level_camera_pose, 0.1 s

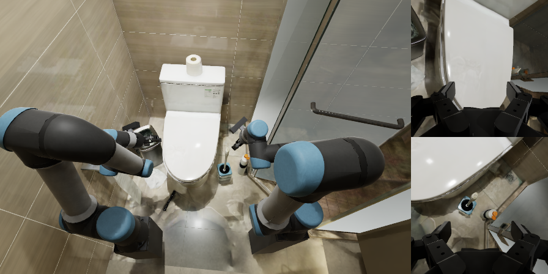R 189 956 606, -7 92 39, 72 -22 66, 85. L -269 970 603, 48 78 41, 85 -52 -1, 75. Camera 1641, 0 84 55, 100 0 0
R547739401493592539572478566085 L433742401548578541585448499075

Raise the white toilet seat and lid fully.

R544743401490591540564475573085 L433746401549575543583444502075
